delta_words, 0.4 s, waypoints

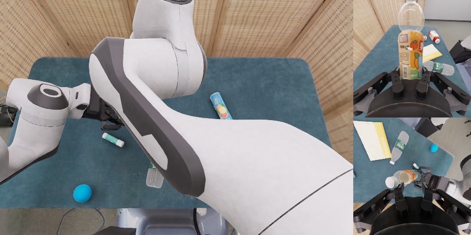R -120 522 273, -34 94 -3, -89 -33 -32, 53. L -172 673 268, 76 64 6, 9 0 -100, 56. Camera 857, 0 93 36, 100 0 0

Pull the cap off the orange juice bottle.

R right 1 down 1 tipaway 0 open 1 L left 14 down 35 near 2 tipright 5 close 39
